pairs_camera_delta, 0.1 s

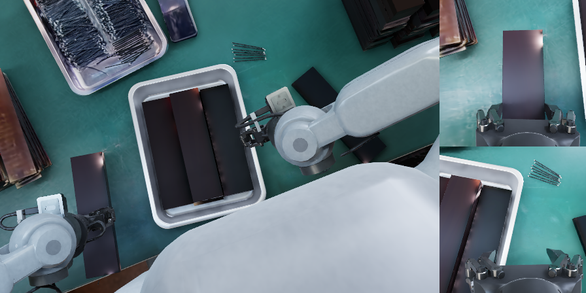R 98 -47 976, -14 -10 99, 88 -46 8, 89. L -279 149 947, -4 -4 100, 98 -19 3, 72. Camera 1048, 0 -17 -99

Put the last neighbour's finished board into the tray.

R: position x=+60 y=-15 z=+4 rotation rx=+0.0 ry=-0.4 rz=-2.0 grip=+1 | L: position x=+42 y=-43 z=+0 rotation rx=+0.5 ry=-0.2 rz=+0.1 grip=-14
